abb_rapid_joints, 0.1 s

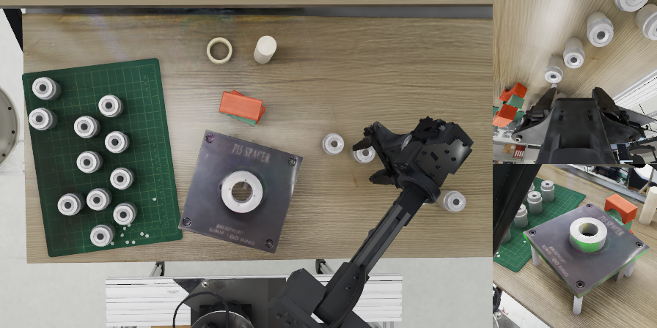R joints -42 30 -16 9 97 17, 279 -216 108, -18 34 -92, -87 -49 -1, 44. Camera 311 2 866, -5 -5 -100, -1 -100 5
MoveAbsJ [-42.1,30.1,-15.6,9.4,97.4,16.9], vmax, fine, tool0;
g_MoveTo 44.3;

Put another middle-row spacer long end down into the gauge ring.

MoveAbsJ [-47.7,33.9,-20.6,7.5,99.8,12.3], vmax, fine, tool0;
